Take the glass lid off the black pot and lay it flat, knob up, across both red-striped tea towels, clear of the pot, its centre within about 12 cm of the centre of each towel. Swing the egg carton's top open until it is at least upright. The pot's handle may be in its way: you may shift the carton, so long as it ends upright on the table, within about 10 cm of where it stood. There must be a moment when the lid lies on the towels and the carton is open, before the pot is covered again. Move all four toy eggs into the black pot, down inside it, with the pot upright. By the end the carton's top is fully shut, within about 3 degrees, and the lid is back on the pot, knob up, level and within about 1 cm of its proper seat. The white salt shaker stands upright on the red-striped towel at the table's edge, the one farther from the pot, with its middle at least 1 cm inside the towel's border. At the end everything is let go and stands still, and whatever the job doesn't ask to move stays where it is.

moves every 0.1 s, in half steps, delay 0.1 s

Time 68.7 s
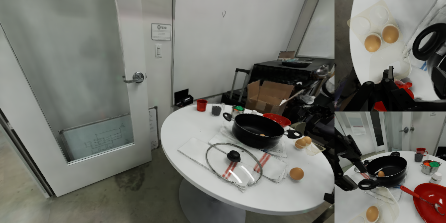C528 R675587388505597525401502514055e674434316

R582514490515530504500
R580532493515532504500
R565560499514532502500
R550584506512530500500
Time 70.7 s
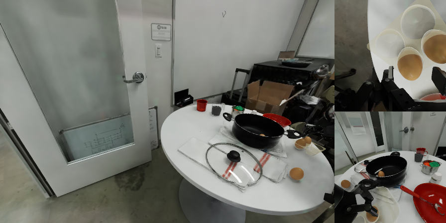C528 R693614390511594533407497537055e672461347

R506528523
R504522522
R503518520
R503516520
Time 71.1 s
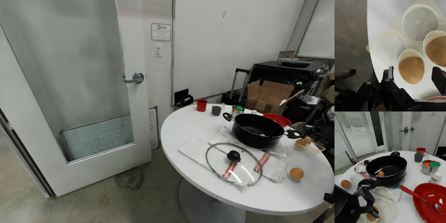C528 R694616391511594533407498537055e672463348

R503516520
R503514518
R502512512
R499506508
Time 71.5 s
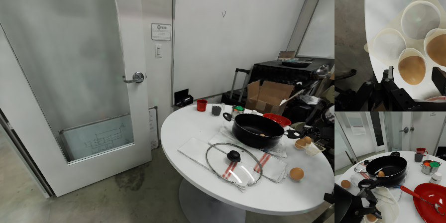C528 R694618392511594533408497538055e671464349

R499500506
R497494505
R497492505
R497490505
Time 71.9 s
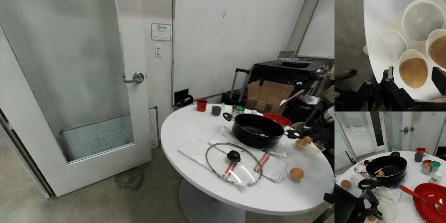C528 R694619393511594533408497538055e671466350

R498492502
R498492502
R498492502
R498492502
R498492500
R498494500
R498494500
R500494498
R500494498
R500496498
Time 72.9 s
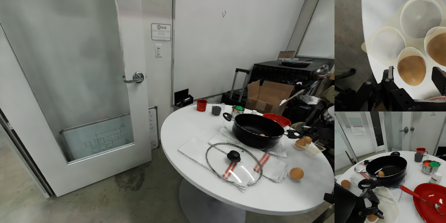C528 R694619393511593534408497538055e671466350

R500498498
R501498496
R501500496
hold
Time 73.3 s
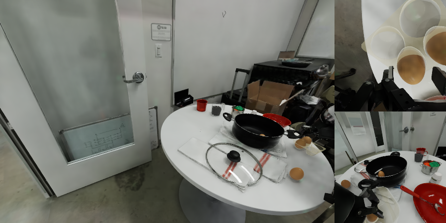C528 R694618393511593534408497538055e671465350

hold
hold
hold
R500500502500498500460
R500500502500498500460
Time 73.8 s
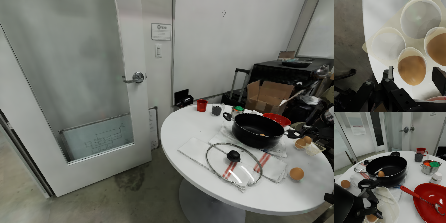C528 R694618393511593534408497538054e671465350

R500500502500498500460
R500500502500500500460
R500500502500500500462
R500500502500500500462
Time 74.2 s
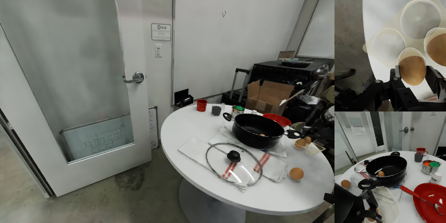C528 R694618393511593534408497538038e672465350

R500500502500500500462
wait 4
R499478496
R499454494
R497432482500498498490
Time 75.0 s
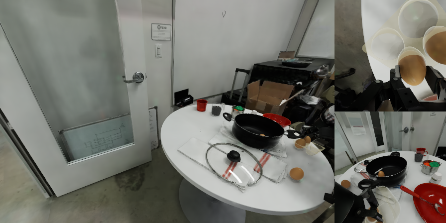C528 R694617394510593535408496538038e672464349

R499420468
R500412451493498497490
R500412439489496496490
R499414431487496496490
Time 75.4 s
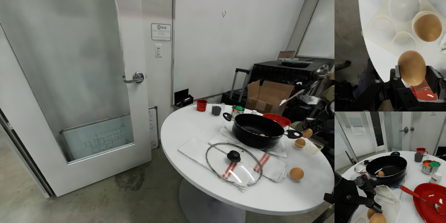C528 R692605395508591540407493535038e674454342

R498416425485496494490
R492418426483496495490
R486418427483498497490
R462432443484496499490
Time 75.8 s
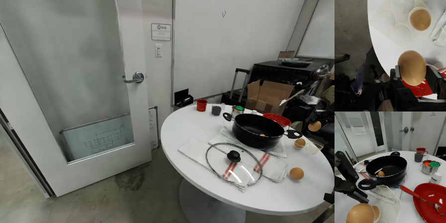C528 R692590391508590542405495531038e676441329

R442444457482496501490
R425472478482494501490
R414496494482494503490
R414514508484496501490
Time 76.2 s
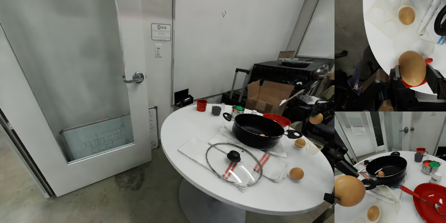C528 R683579390507591542404495527038e676432314

R423524523486498498490
R424528533485498496490
R425532537485498496490
R425536539485498494490
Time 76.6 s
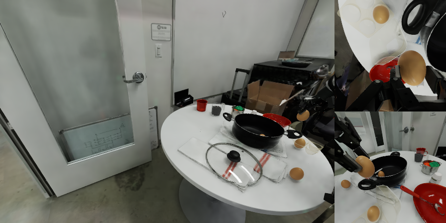C528 R670578394503591541403493523038e671432311

R423538539485498494490
R421538539487500494490
R421538539487500494490
R419540540487502494490
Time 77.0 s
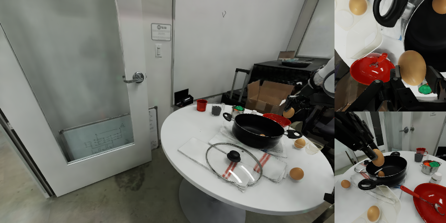C528 R658578402502591541402494518038e665435313

R419540540487502496490
R420540542487502496490
R417540540487502496490
R413540539487502496490
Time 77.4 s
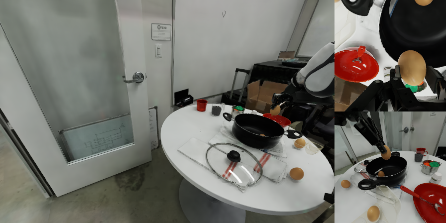C528 R646578410501591541401494514038e658439314

R411542537487502496490
R411550535487502496490
R413558535487502496490
R427582526487504496490
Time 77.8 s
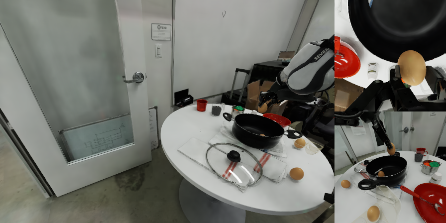C528 R634579418499591541401494510038e652444316

R444604517487506496490
R466624506487506496490
R484636499487508496490
R493636497491508497490
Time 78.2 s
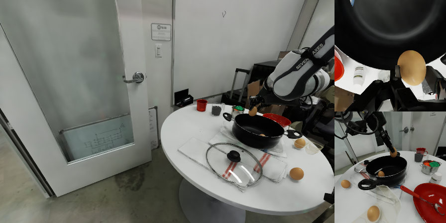C528 R626588421499592539400495509038e646451321

R495628495491508497490
R493606493492508499490
R491592493492508499490
R491580493494508499490
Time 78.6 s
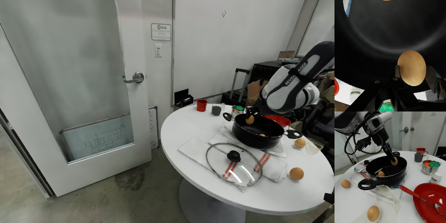C528 R627602421500592539400497509038e643460329

R490574491494508499490
R492570489494508501490
R492562487492508501490
R494558487492508501490
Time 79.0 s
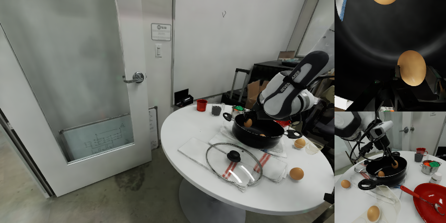C528 R626608422500592539400497509038e641465332

R496554487492508499490
R496554487492508499490
R495554485492508499490
R493556485492508499490
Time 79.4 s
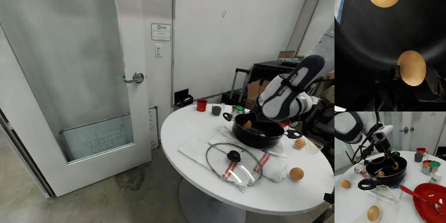C528 R626611422500592539400497509038e641468333

R495552485492508499490
R495546485492508499490
R495540485492508501490
R495536483492508501490
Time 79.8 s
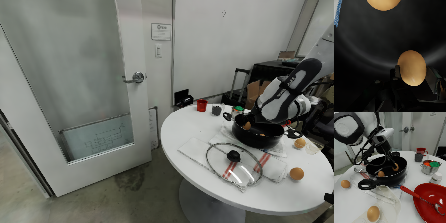C528 R626613423501592539400497509038e640470334

R497534482492508501490
R497534482492508499490
R497532484494506499490
R496524488494504499490
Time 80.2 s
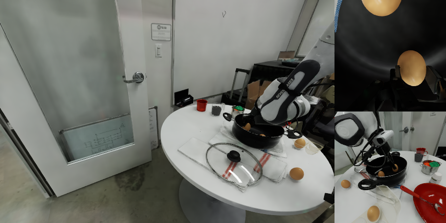C528 R626615422501592538401496511038e640471335

R496514490
R497504494
R497500494
R499500494
